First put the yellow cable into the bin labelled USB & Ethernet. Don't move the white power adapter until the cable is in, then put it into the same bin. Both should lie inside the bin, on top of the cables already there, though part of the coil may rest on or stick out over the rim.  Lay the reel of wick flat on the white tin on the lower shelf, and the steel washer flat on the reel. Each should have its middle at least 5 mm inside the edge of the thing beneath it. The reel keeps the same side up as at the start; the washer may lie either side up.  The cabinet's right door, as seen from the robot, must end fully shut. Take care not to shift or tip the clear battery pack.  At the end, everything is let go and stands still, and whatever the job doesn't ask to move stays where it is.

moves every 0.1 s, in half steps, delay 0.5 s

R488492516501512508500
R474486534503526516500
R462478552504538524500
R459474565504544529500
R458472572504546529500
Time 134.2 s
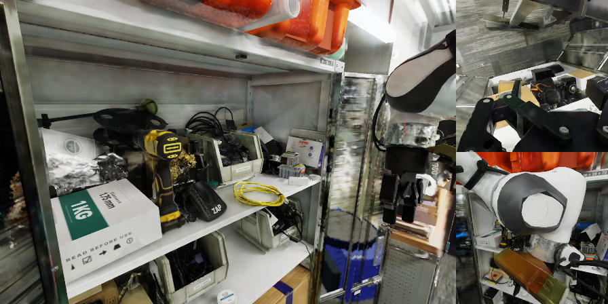C512 R591567363488596476416477451088e620455271

R457474574504546529500
R457474574504546529500
R456474572504546529500
R456472572504546529500
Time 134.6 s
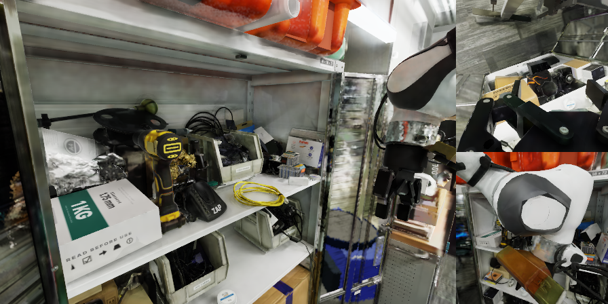C512 R587566366478595478413471460088e621455271

R456472572504546529500
R456472572504546529500
R455472571504546529500
R455474571503546527500
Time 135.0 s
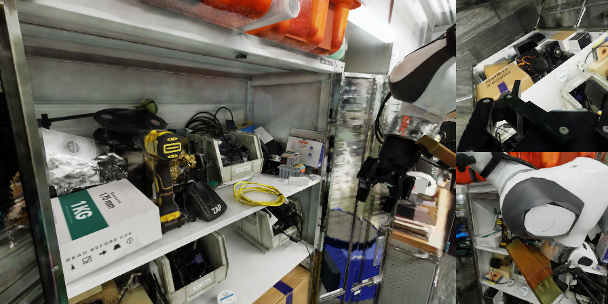C512 R581562375460591487412458479088e621455273

R456474568503546527500
R458476563503544527500
R463480554502538523500
R471484544502534519500
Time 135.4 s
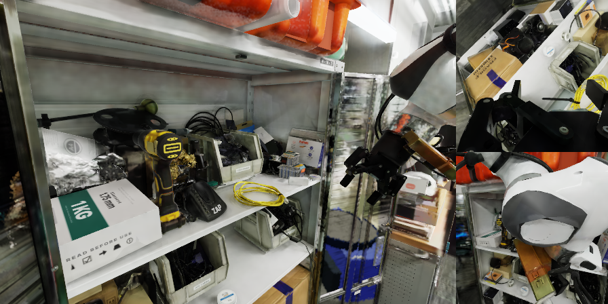C512 R574558386443582502418443499088e620455274

R481490531501524513500
R485492524500520511500
R486492522500518511500
R486492522500518511500
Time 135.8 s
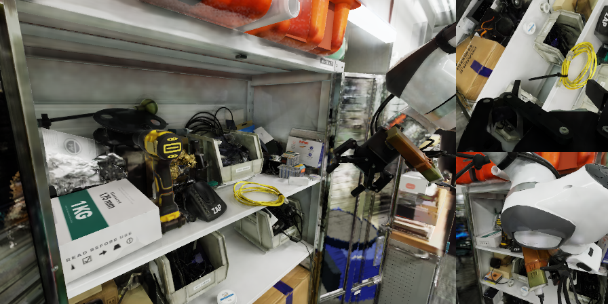C512 R568554394435575515426434512088e619455276

R486494522502516510500
R485494520501516508500
R487494519501516508500
R488494518503514507500
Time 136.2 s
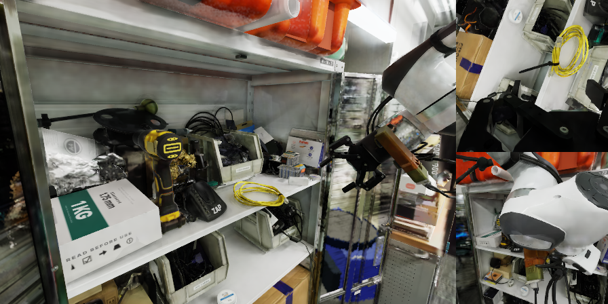C512 R565552398432570523433428520088e618455277

R491496515502510505500
R493498510503506501500
R496500506
R496500506
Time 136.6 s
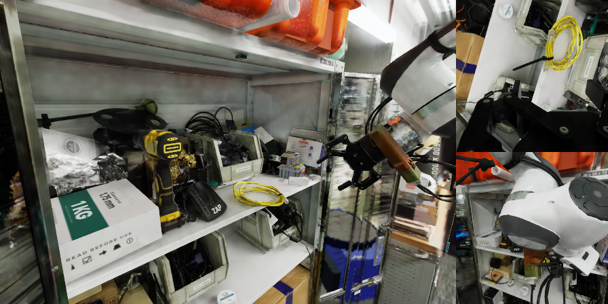C512 R563551401431566528438425525088e618456277

R496500506
R496500506
R495500504
R497500503
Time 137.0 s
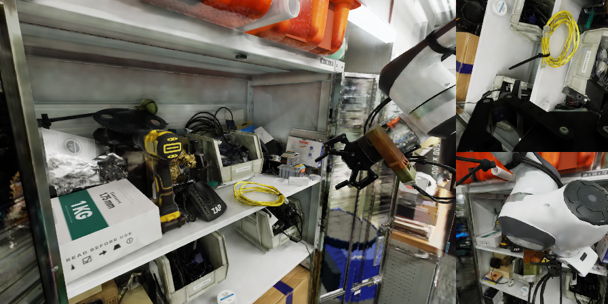C512 R562551402430565530441424527088e618456278

hold
hold
hold
hold
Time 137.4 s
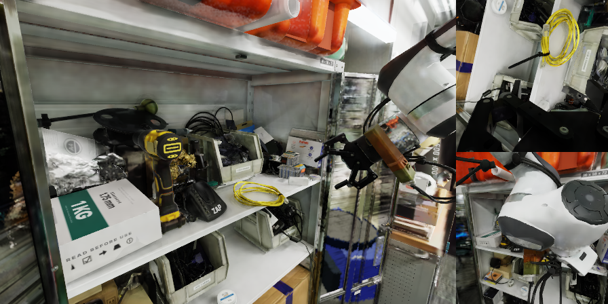C512 R562551403431565532441424527088e618456278

R475514494501506502485
R451528489501514502485
R427544480500520500487
R440542479497514499500
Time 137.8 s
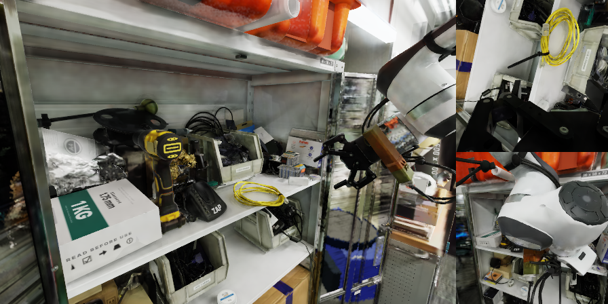C512 R562551403431565532441424527088e617456278

R440544479497514497484
R442542484499518498484
R434544484500522500486
R446536487499516498500
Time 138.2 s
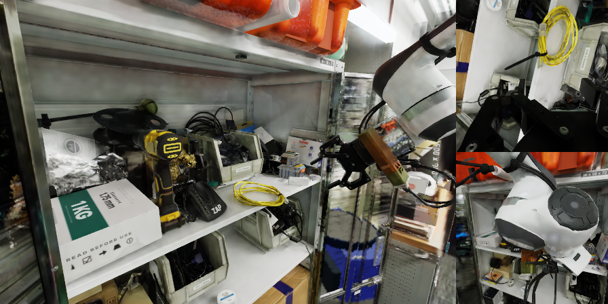C512 R558552403431563536444423529074e616456278

R442538498499512498492
R440538512502512499492
R446532522503512501494
R449536534502508499500
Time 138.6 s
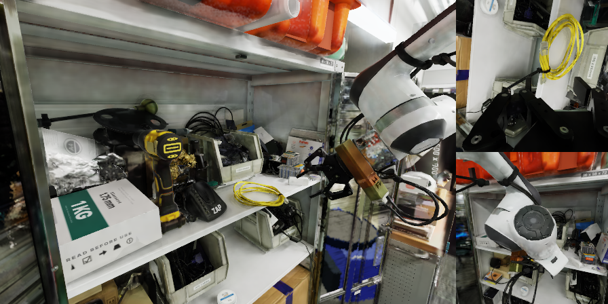C512 R548559400435564542447423535059e612456280

R454536545
R467524543502502499460
R479512536502502499460
R488500527502502499460
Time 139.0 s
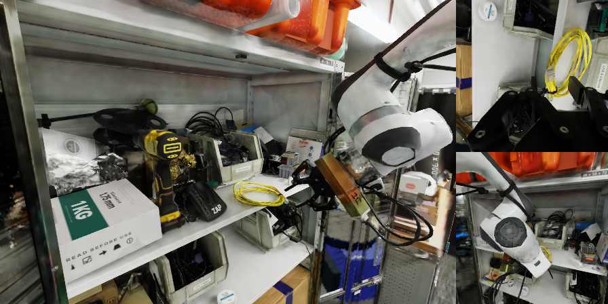C512 R538566396439564546450423540048e606457284

R491492519503500501464
R494488516503500501473
R495490513503500501483
R497492512503500501491
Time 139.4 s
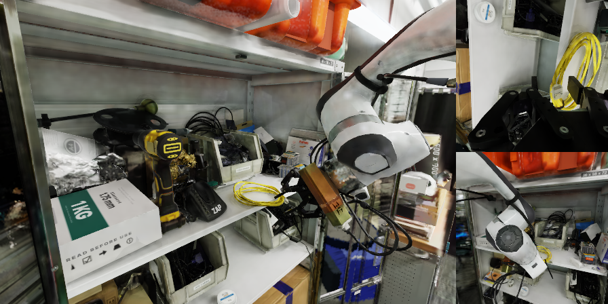C512 R533572399440565547449424541037e600459289

R496494511503500501491
R503480503503502501491
R508466494
R510442493
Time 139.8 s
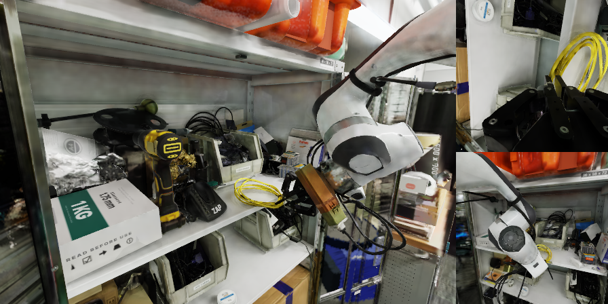C512 R533572400440565547449424541010e599460291

R508422490
R506408484
R503402477
R503430472
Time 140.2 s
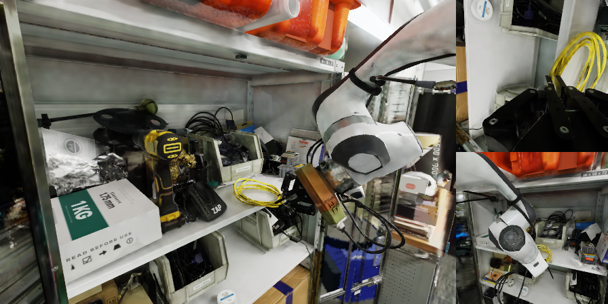C512 R533571401441565548449424540009e599460290

R505460467
R509486465494496501492
R511500466494496501492
R510502469494496501492
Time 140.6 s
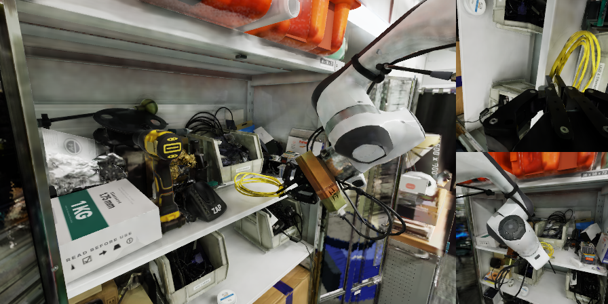C512 R533562403441564550449423540009e602458288

R508500470
R506496473
R502494479
R499494487
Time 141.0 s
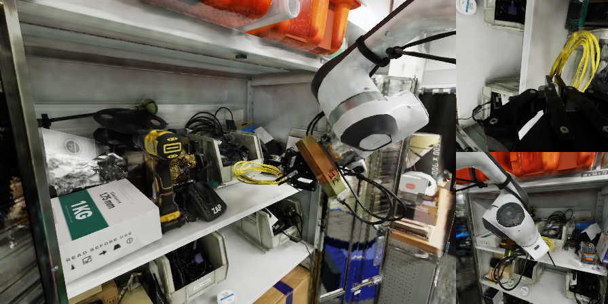C512 R533555403441563550450423539009e604457284

R497496493
hold
R497502503
R498504505
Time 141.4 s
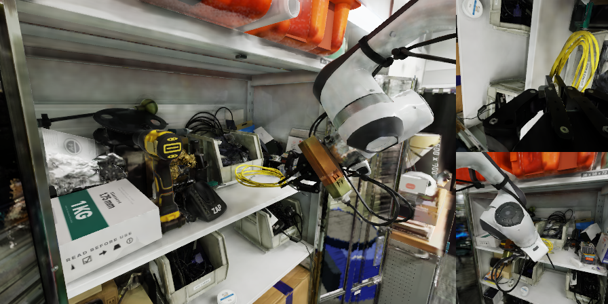C512 R534556400441565548450424541009e606457283

R499504507
R501504506
R501504506
R501504506
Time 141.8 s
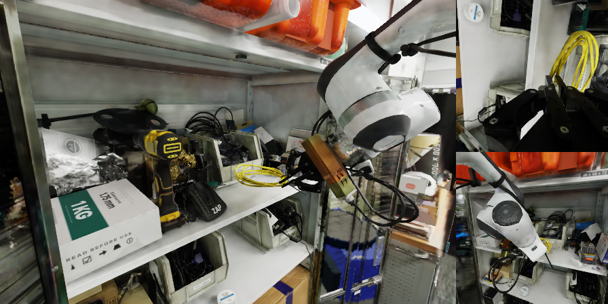C512 R534555398440564547450423540008e607456281

R501504506
R501504506
R501502506
R499502507
R498500505
R498498505
R498496505
R498496505
R498498505
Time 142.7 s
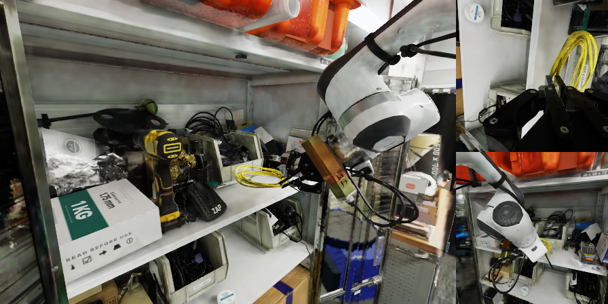C512 R534556398440564547450424541008e607456281

hold
hold
hold
hold
hold
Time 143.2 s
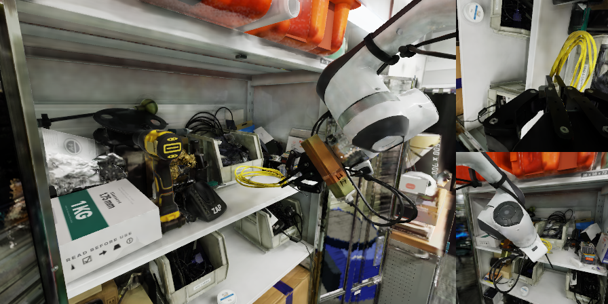C512 R534555399440564547450423540008e607456282

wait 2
R504466498498508496493
R503456501498510495493
R506432499495516494493
R504424494496518495493
R500416496496522495493
R500424491496522495493
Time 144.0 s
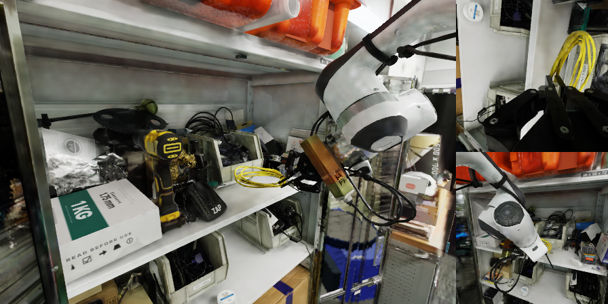C512 R534556399440565547450424541008e607457282

R502422495496524495493
R504432494497524497493
R488446512500524500493
R471460528501524502493
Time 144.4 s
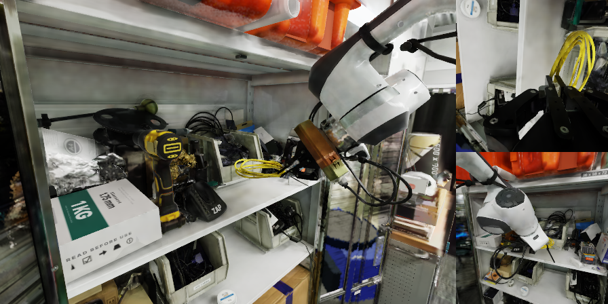C512 R533546403446568549449427546008e608456279

R459468545503524503493
R443478563505522506493
R431488577508520507493
R430496578509518509493
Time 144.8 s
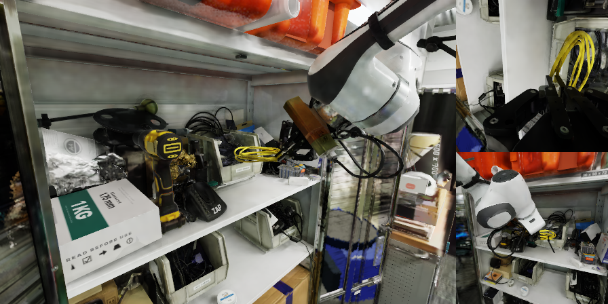C512 R532536405453571553452429552008e609456277

R425500582508514512493
R419502583508510512493
R425498568508506512493
R421498568508502512493
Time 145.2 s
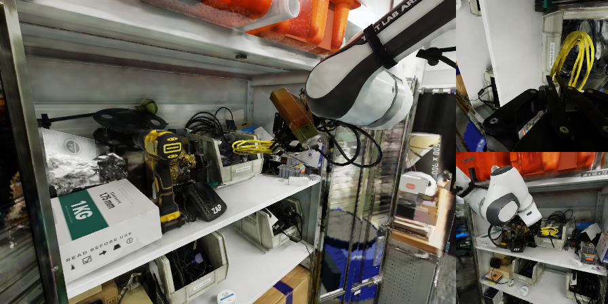C512 R527533411459571558457430556008e606457280

R419498563508500512493
R426496551507500510493
R432498548507500510493
R438498543506498508493
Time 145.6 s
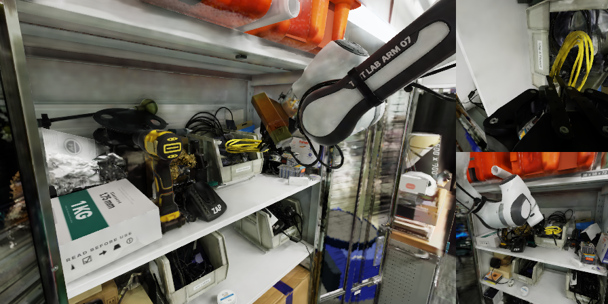C512 R520535422463569562461428557008e602460292

R441500540506498508493
R444502536505498506493
R455498527505498506493
R464500516505498506514
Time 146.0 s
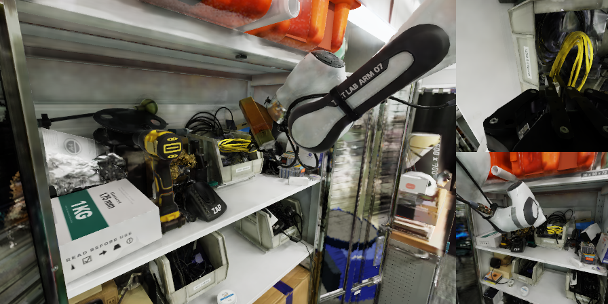C512 R513537429462567563463426557008e598464300

R470500507505498506500
R475502503505498506500
R477500497503498507494
R473502494503498507509
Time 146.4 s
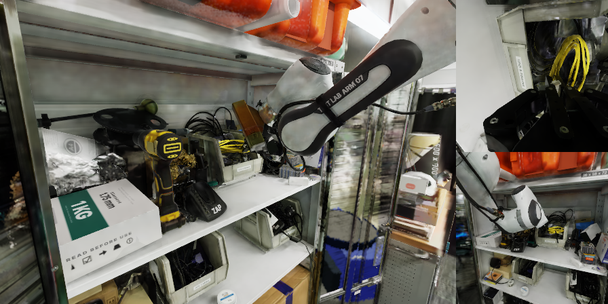C512 R509539434462567564464426556007e596466305

R473502493503498507511
R473502494503498507517
R474498492503498507508
R474494492505498506500
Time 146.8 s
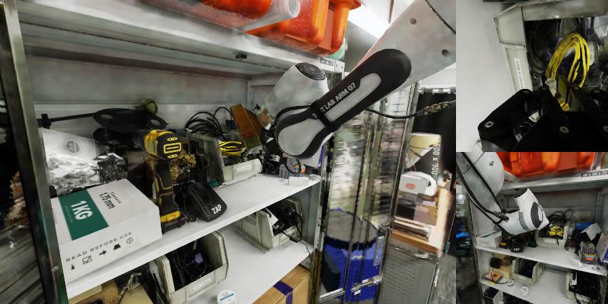C512 R508541436462567564464425556020e594468307

R474490492505498506500
R474488490503498507500
R474488490503498507500
R474488490503498507500
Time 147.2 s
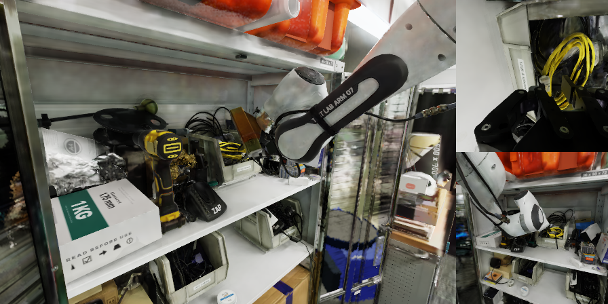C512 R508543436462567564464426556030e593469308

R478490490502498505500
R486494493
R495496498
hold
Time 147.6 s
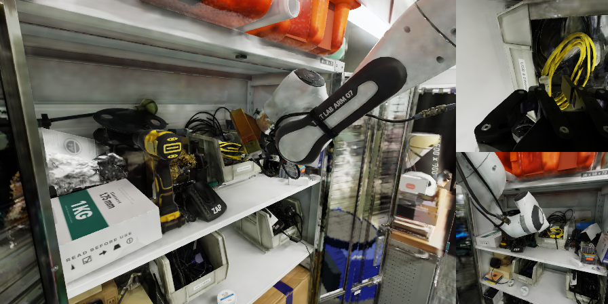C512 R508543436462566564464425556030e593469308

hold
hold
hold
R516500477500500500505
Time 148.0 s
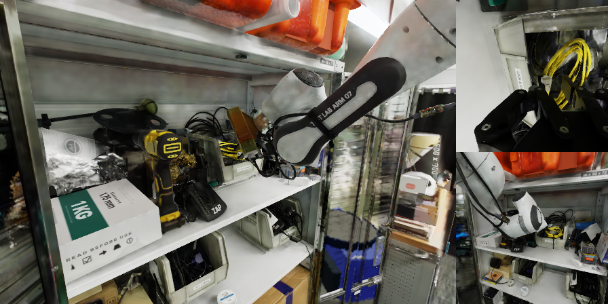C512 R504542435459565565466424555030e592469308

R532500455500500500505
R556500433498500495512
R573498414496502491508
R570494421495502489507
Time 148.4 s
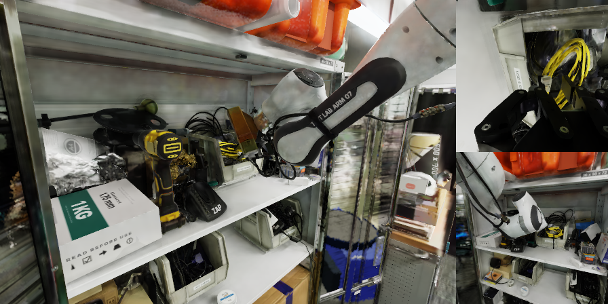C512 R505542435459564565466423554030e592469307

R582488424492506482511
R595490429488508473512
R594494436486508469512
R601494442489500461515
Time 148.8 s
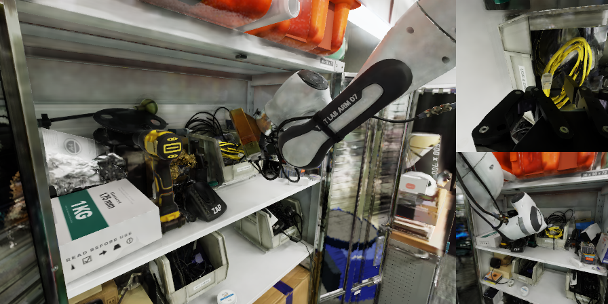C512 R507543433459564565465423554040e593468306

R607498445490492454508
R605506455493482450511
R600510464493476450505
R590516471494470452509
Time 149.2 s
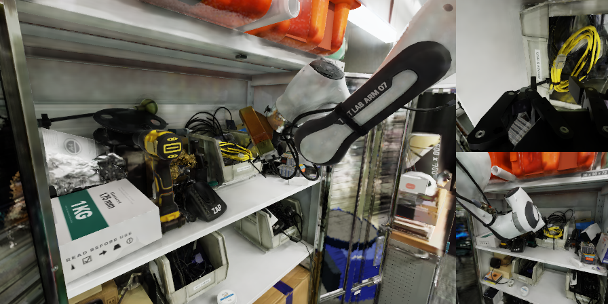C512 R518541426467569565460428557056e598462297

R583518476495466454500
R578520478496464456508
R576518479496464456500
R574518480494464457508
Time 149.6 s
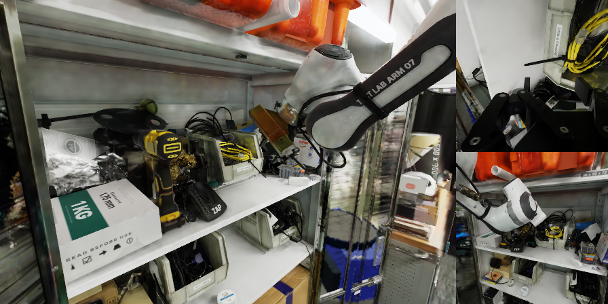C512 R529540423478575563445438556066e602460292

R574516480494464457500
R574516480494464457507
R574516480494462457500
R571524488496464456506
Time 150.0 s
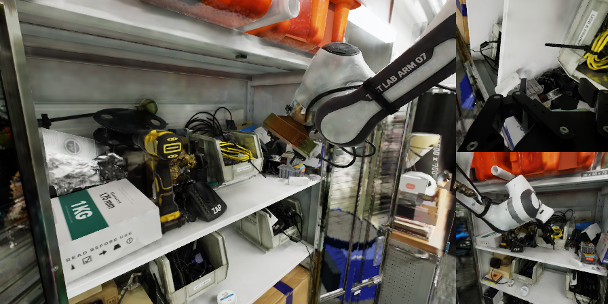C512 R539541424486578561425451545075e604459290

R568530496497464455500
R551526492496474467500
R536532502497482473500
R524534509496488477500
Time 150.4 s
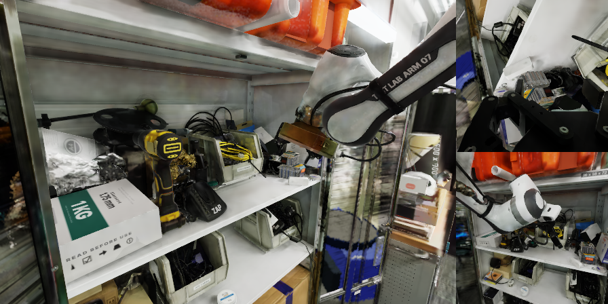C512 R548543426492580560410468530083e605459290

R517536514497490479500
R513534520498492481500
R512526523499494483500
R510520522499496487500
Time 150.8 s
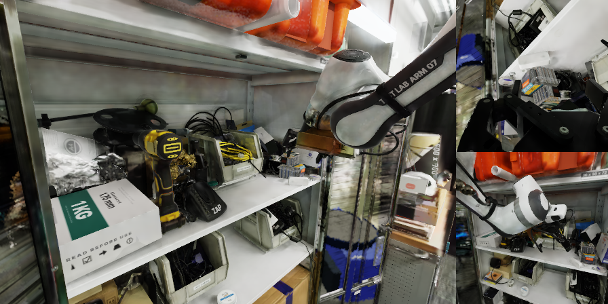C512 R556546427497580559402485515087e606459291

R509518520500496489500
R511516519500496489500
R510516517500496489500
R509514516500498491500
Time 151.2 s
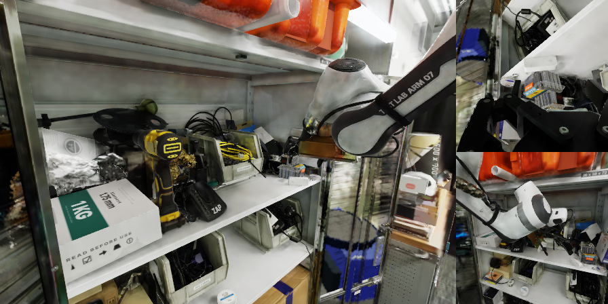C512 R558550429501580559401492512087e605460293

R508510512499498494500
R506506508
R504504505
R504502505
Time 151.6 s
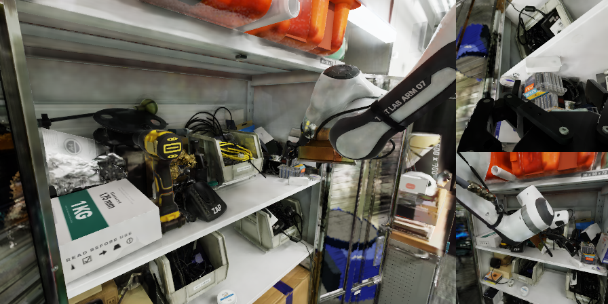C512 R558553431503580560401497509087e604461296

R505502502
R505502502
R504502500
hold
